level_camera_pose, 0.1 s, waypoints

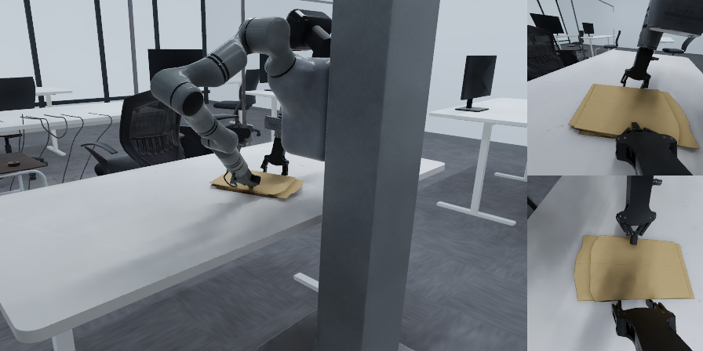R 36 421 1413, -21 98 -6, -89 -16 43, 63. L -39 418 1278, 25 63 73, 94 1 -33, 0. Camera 445, 0 29 96, 100 0 0
R509605603479598494411484543063 L490604569525563573594501467000

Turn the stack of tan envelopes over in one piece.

R509604603461590481418476552063 L490605569525565572595500468000
